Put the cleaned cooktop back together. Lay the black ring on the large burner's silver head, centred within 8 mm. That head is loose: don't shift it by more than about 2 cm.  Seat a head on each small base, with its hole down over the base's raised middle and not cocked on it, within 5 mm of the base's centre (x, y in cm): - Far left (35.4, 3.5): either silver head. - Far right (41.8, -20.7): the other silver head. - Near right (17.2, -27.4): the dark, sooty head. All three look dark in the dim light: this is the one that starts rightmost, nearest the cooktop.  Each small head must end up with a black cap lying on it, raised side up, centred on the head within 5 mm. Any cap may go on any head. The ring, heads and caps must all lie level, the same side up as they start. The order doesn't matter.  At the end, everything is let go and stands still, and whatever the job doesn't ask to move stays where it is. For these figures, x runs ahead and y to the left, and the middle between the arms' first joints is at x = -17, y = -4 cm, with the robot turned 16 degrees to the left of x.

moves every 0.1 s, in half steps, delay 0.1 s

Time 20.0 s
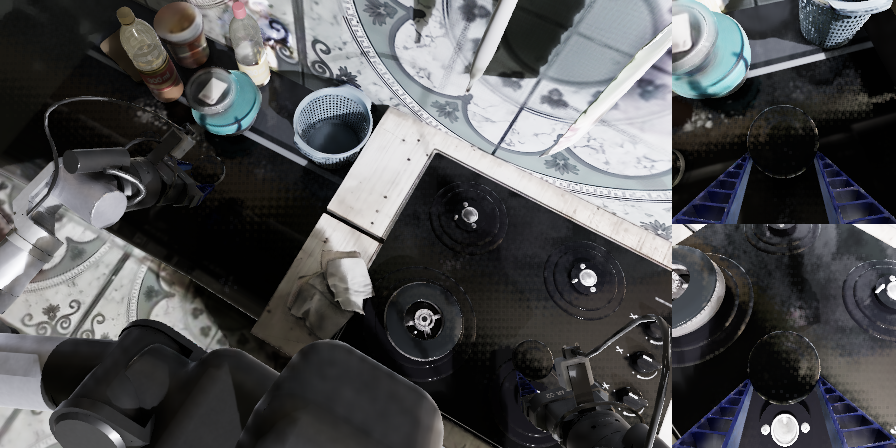C572 R586723259483576562597500526062e585677155 L436735353546577545571500429062e373673267

L635472477502530499490
L635476472502530499490
L634476471501528502490
L635474468503526501490
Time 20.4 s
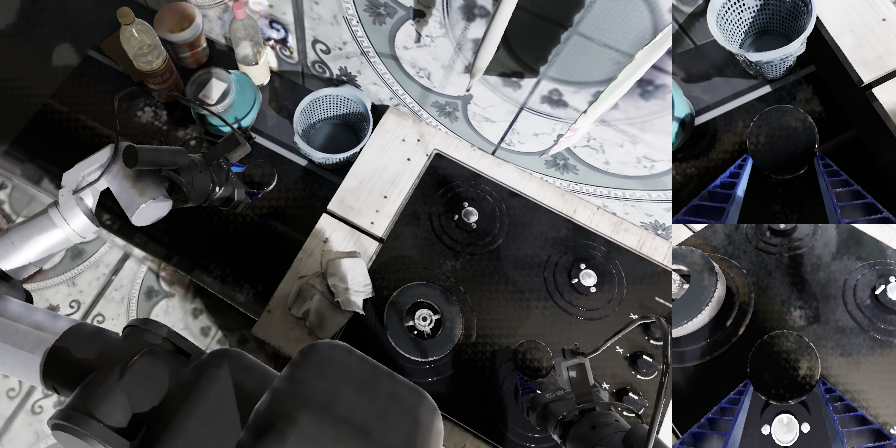C572 R586723259483576562597500526062e584677155 L463730348554577535555499417062e378670282

L634474466502524499490
L631478461500520500490
L631474461503518501490
L633474453502516499490
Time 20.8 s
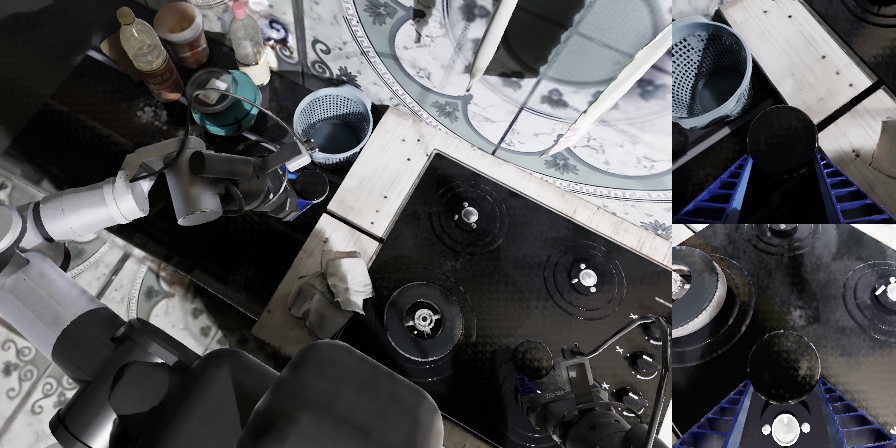C572 R586723259483576562597500526062e584677155 L492726341558577527542500409062e393673301

L632476451502516499490
L631480449502514499490
L626480450502512499490
L624484446500510500490
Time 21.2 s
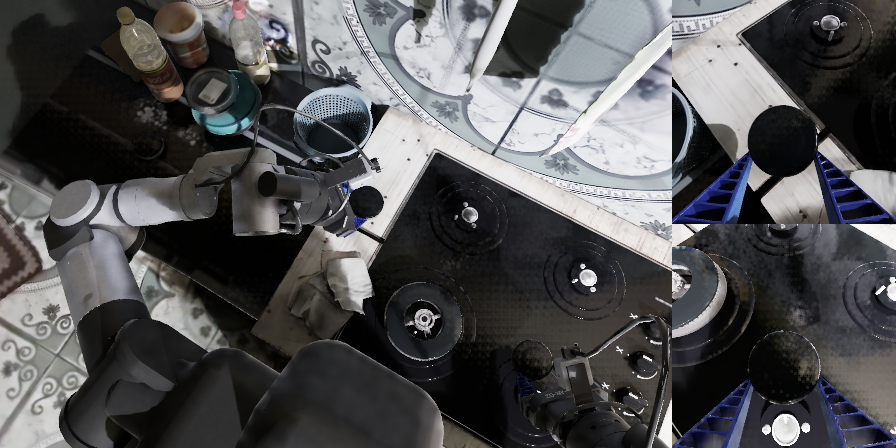C572 R586723259483576562597500526062e584677155 L515722332560577522534500406062e413682311

L624488446500510500490
L623494445502510499490
L620498444502508499490
L618504440500510500490
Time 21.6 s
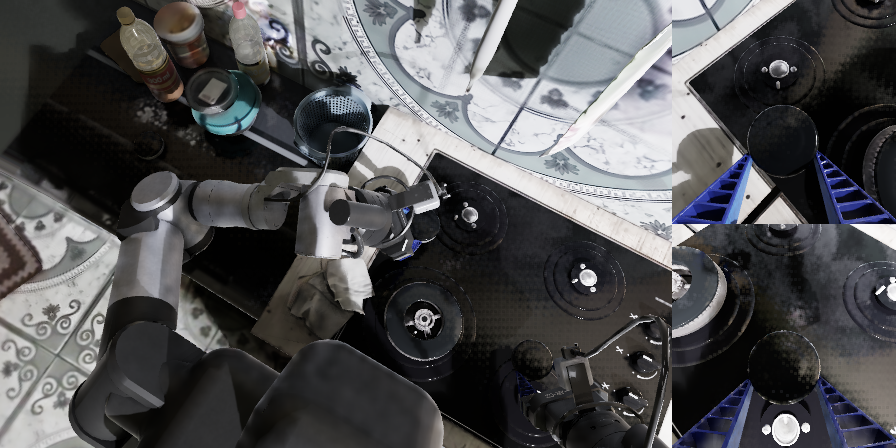C572 R586723259483576562597500526062e584677155 L541721320562576518528500404062e439687315

L619508442500510500490
L616518444500510500490
L615526442500510500490
L595542452501506502490
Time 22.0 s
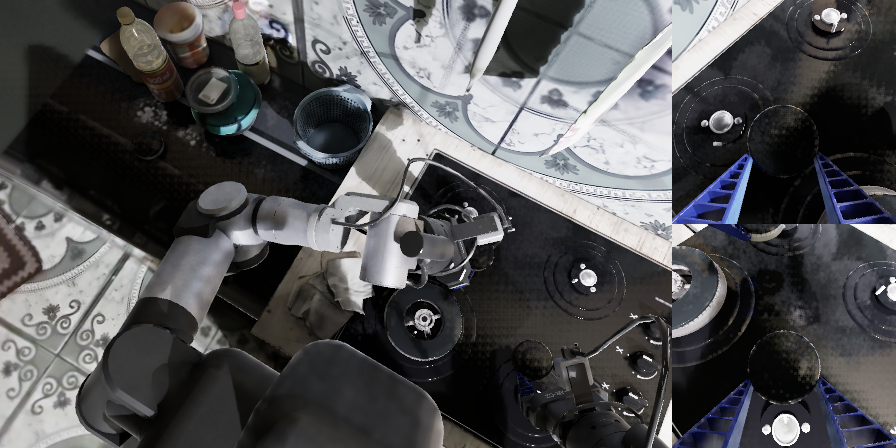C572 R586723259483576562597500526062e584677155 L565724308563576513521500402062e461688310

L577552461501506502490
L542550481
L517542494
L504532502
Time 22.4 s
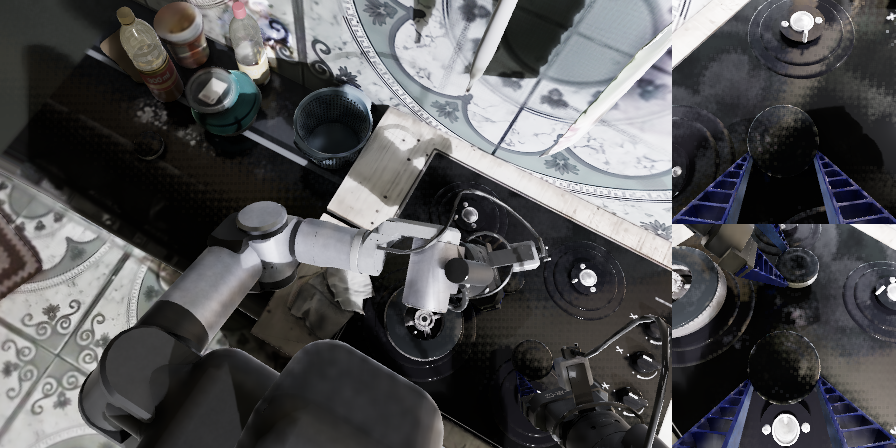C572 R586723259483576562597500526062e584677155 L578733301563576511517500401062e473689304

L499526498e495494508
L501512502e496488512
L499502505
L496502505
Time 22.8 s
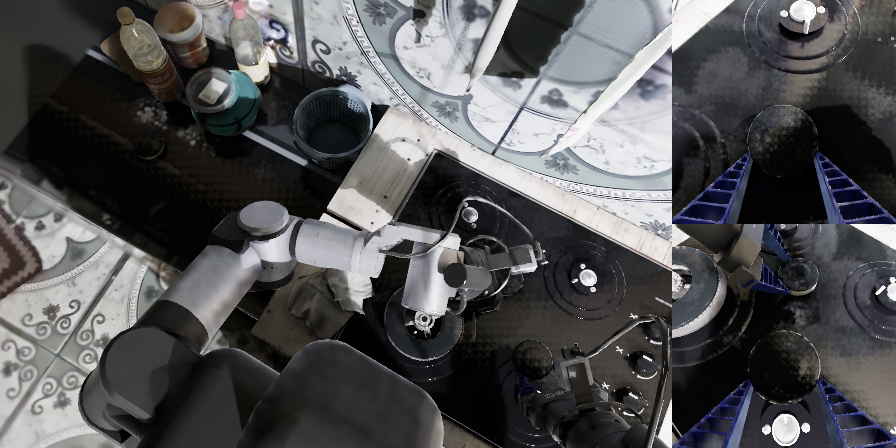C572 R586723259483576562597500526062e584677155 L579736300564576511517500401062e473689304

L496502505
L498502504
L497502502
L497502502
L497502502
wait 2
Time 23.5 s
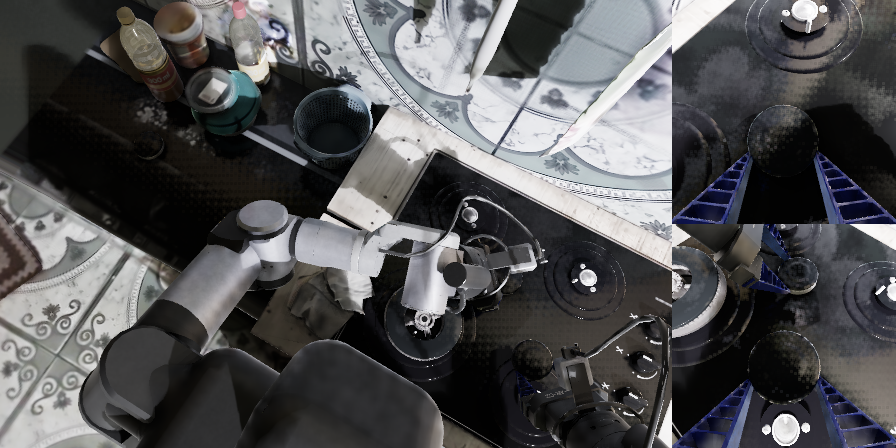C572 R586723259483576562597500526062e584677155 L579736301564576511517500401062e473689304

R504506484 L500502500500500500521
R508512467 L500502500500500500521
R516520446 L500500500500500500515
R521522434
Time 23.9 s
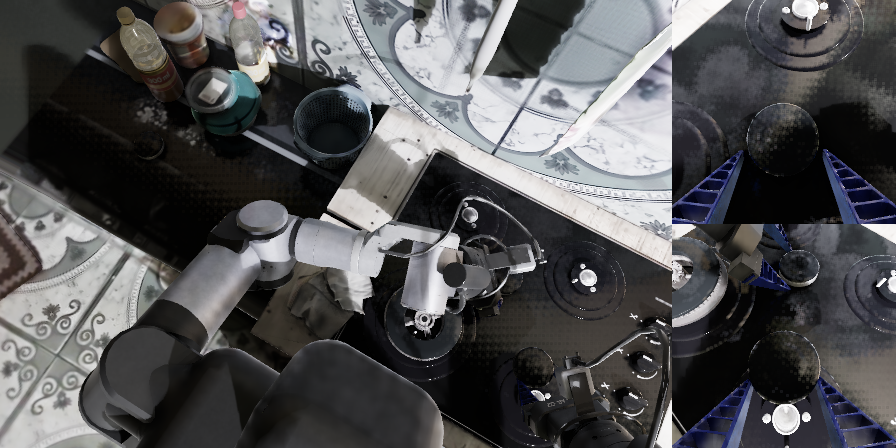C572 R586724255483576563596500527062e580679152 L579737301563577511517500401080e473689304

R522524435 L499476503e498478515
R518522445 L495454503e498468520
R511524468 L472430519501496497500
R507526484 L447424528501490497500
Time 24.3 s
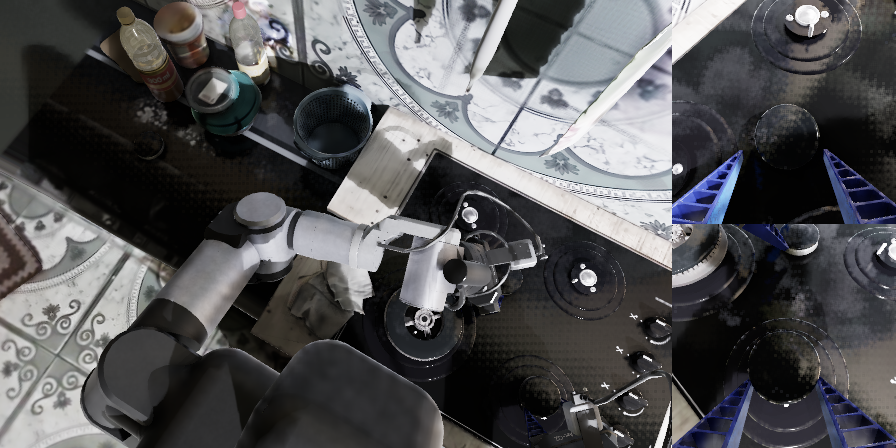C572 R590729244483576563596500527062e571681145 L576732302563577512518500402081e471686307

R502522496 L418436547502486499500
R501516497 L402454547501486497500
R502512499 L390476557499482498500
R502514499 L387486552500484500500
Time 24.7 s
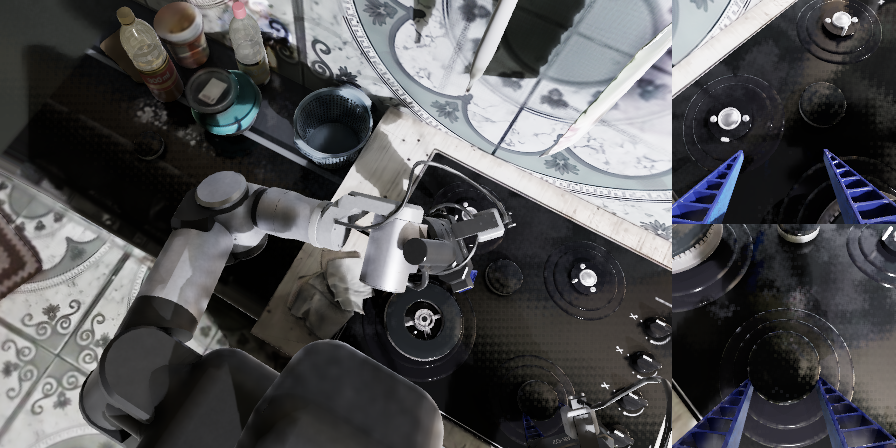C572 R590732243483576562596500526062e569683145 L559721312561577519529500404081e457683314

R503510501 L385494553500484500500
R502506499 L386498555501484497500e389512502
R502506496 L385504553502486499500e384510490
R502506496 L382506552500486500500
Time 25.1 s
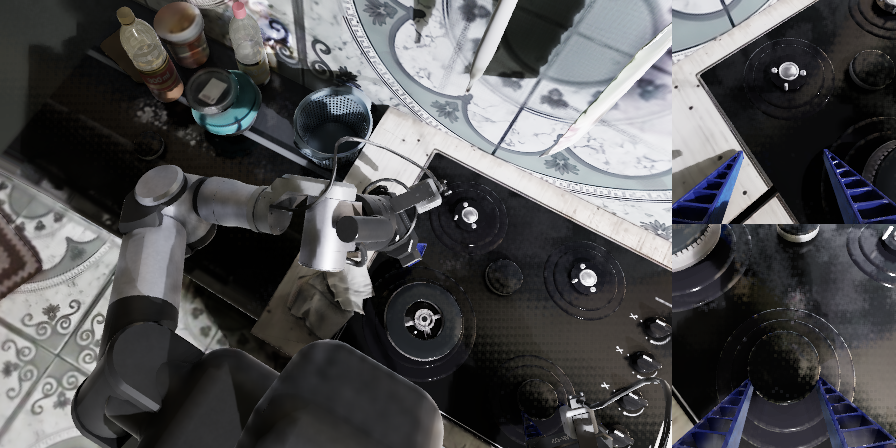C572 R590733243483576563596500526062e569683145 L535720324559577526540500409081e435683316

R502506496 L384508551499486498500
R502506496 L383510554500486500500
R502506496 L383514550500486500500
R502506496 L381514551502486499500
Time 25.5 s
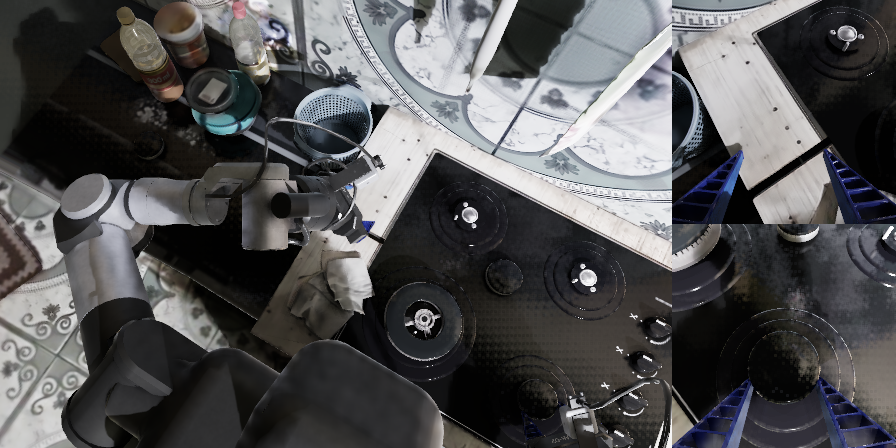C572 R590733243483576563596500526062e569683145 L508722336555577533551500414081e408678310

R502506496 L382520548500486500500e397462438
R502506496 L380520549500484500500e410458435
R502506496 L380522549500484500500
R502506496 L376524549501484502500
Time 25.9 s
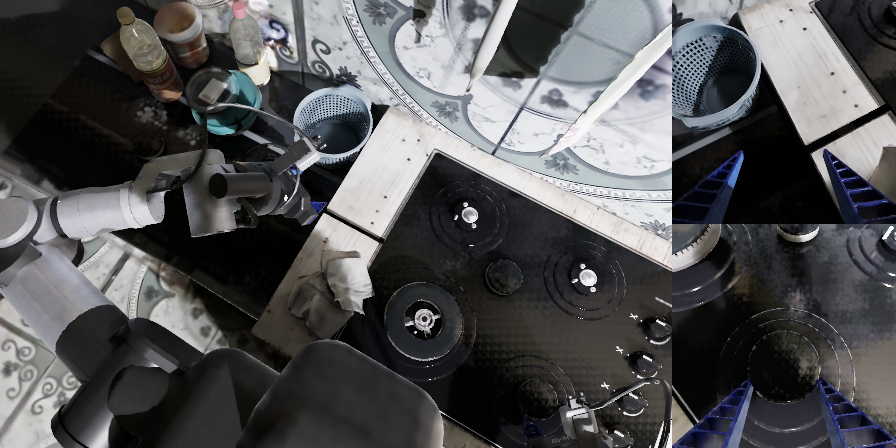C572 R590733243483576563596500526062e569683145 L487726345553576537558500419081e390671299

R502506496 L376526549499482503500
R502506496 L376526549498480501500
R502506496 L376526549500480500500
R502506496 L373526549500478500500
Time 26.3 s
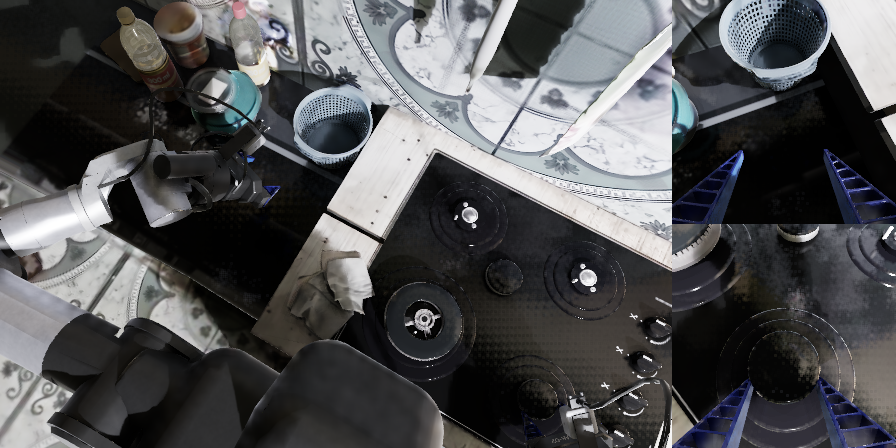C572 R590733243483576563596500526062e569683145 L462731354548577543567500426081e379662287

R502506496 L375526548500476500500
R502506496 L375524548500476500500e482524455
R502506496 L375526548500476500500
R502506496 L375526548502474499500
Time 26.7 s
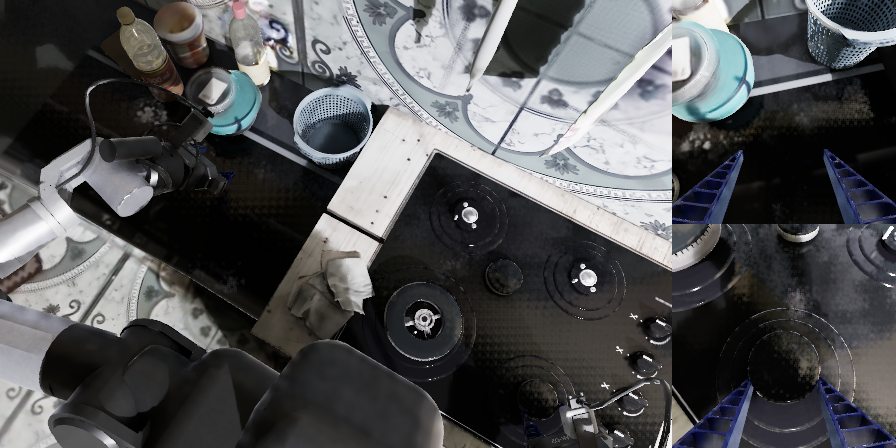C572 R590733243483576563596500526062e569683145 L437736364540577550578500437081e375664278

R502506496 L376526547502474499500
R502506496 L375528545500474500500
R502506496 L375534545500478500500
R502506496 L379540543500482500500
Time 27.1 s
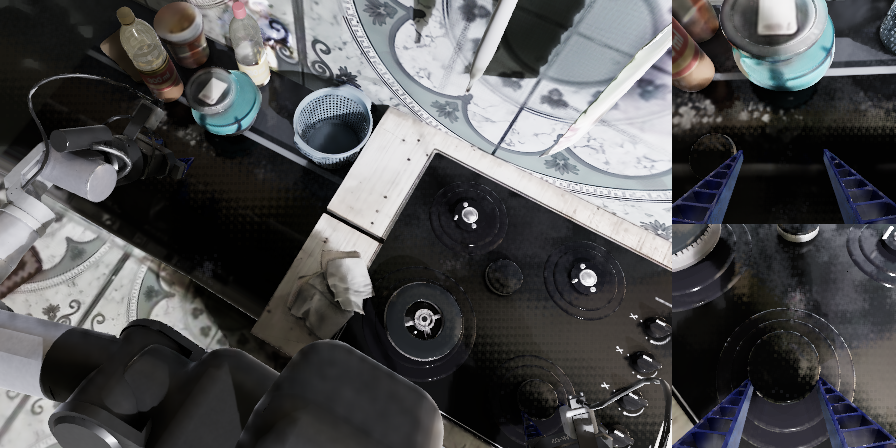C572 R590733243483576563596500526062e569683145 L409743374531577556588500452081e375669275

R502506496 L393540536500488500500
R502506496 L409536531502492499500
R502506496 L437528524
R502506496 L458520516
